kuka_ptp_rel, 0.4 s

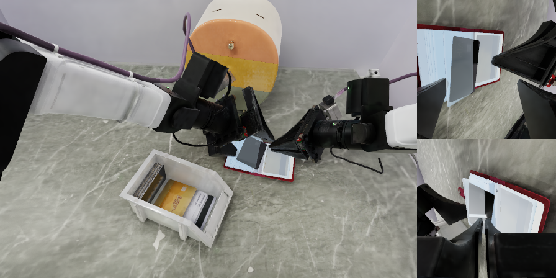R joints -1 105 46 10 -40 41, 375 -184 48, 52 64 -57, -18 -57 -80, 6. L joints -41 126 83 3 19 -51, 366 -123 62, 34 -73 -59, -14 -66 73, 91. Camera -14 -20 501, 66 -1 -75, 1 -100 3

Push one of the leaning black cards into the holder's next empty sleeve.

R: PTP_REL {A1 -0.57, A2 3.11, A3 2.45, A4 0.68, A5 -0.61, A6 -0.26}
R: GRIP(0.0)
L: GRIP(91.6)
